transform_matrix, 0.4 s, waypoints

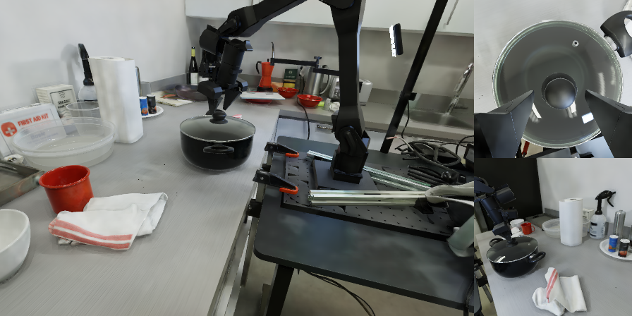R 379 -132 169, 24 -8 -97, -33 -94 0, 67. Camera 177 557 368, 17 -87 -46, -97 -22 7
matrix: 0.914 -0.330 0.238 0.379 -0.319 -0.944 -0.084 -0.132 0.253 0.001 -0.968 0.169; gripper: 0.067

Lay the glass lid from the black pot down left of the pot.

matrix: 0.911 -0.336 0.238 0.380 -0.325 -0.942 -0.085 -0.134 0.253 0.000 -0.967 0.153; gripper: 0.021
